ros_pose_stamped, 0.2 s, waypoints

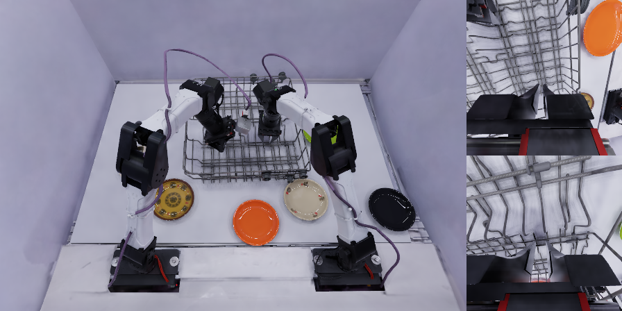R 440 -95 26, 21 -3 -98, -11 -99 1, 26. L 353 74 107, -18 -52 -84, -98 11 14, 10. Camera -117 47 858, 50 -1 -86, -1 -100 1
right_pose: {position: {x: 0.4401, y: -0.0945, z: 0.0256}, orientation: {x: 0.993, y: -0.054, z: 0.104, w: 0.009}}
right_gripper: {position: 0.0260}
left_pose: {position: {x: 0.3527, y: 0.0739, z: 0.1069}, orientation: {x: 0.654, y: -0.701, z: 0.134, w: 0.251}}
left_gripper: {position: 0.0103}

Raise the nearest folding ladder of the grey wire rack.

right_pose: {position: {x: 0.4306, y: -0.1034, z: -0.0014}, orientation: {x: 0.995, y: -0.053, z: 0.079, w: 0.032}}
right_gripper: {position: 0.0258}
left_pose: {position: {x: 0.3044, y: 0.0665, z: 0.0583}, orientation: {x: 0.716, y: -0.604, z: -0.015, w: 0.348}}
left_gripper: {position: 0.0108}
